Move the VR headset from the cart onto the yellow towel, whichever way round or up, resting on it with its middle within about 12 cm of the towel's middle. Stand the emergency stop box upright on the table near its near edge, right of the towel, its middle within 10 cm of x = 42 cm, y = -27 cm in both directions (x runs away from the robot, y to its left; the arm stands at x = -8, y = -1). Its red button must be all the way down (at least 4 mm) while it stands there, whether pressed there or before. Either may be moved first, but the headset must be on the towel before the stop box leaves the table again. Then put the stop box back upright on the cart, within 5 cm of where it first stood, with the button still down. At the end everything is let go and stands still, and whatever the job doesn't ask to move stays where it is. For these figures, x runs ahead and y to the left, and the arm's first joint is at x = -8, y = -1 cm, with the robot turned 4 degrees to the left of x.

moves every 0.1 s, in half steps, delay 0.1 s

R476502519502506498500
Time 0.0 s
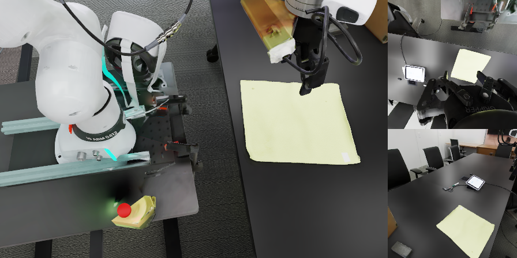C563 R550633348509599487473515595082e428538346

R453506535501510494500
R438506547503512492500
R424502558505516489500
R416500561507518485500
R412500561507518485500
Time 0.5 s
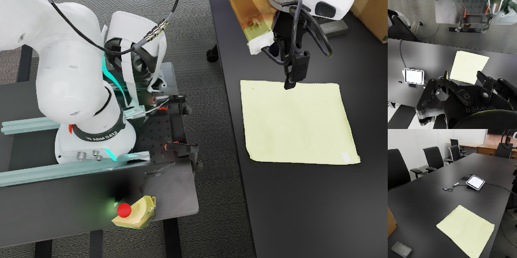C563 R543635354509599487478515597082e422539345

R428500548505514485500
R430500547505516485500
R429502550507518485500
R421504556507518485500
R434504545507514487500
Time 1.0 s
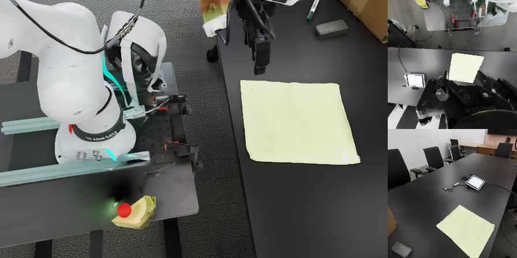C563 R529636365514598488489514598082e406545344

R430504543507516487500
R426504546507518487500
R419504553507520487500
R432502541503516490500
R428502540503516490500
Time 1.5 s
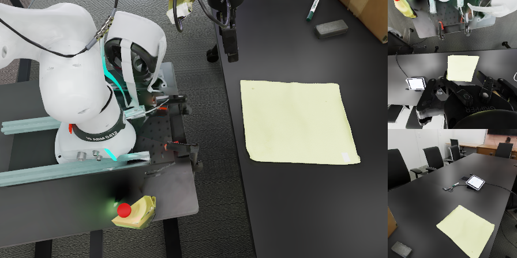C563 R518638374519597489498512599082e394552341

R424504540505518489500
R415506549505518489500
R429504537503516492500
R429504537503516490500
R428504540505518489500
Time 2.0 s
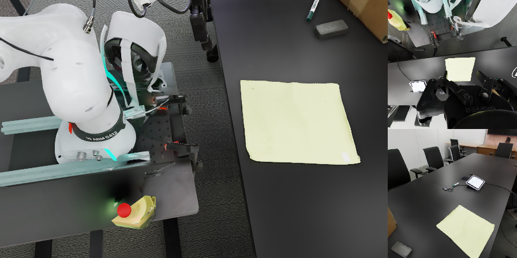C563 R506639383523597489507510599082e384561335

R420506546505520489500
R433504535505516491500
R433506535505516489500
R429508537505518489500
R420510544505520489500
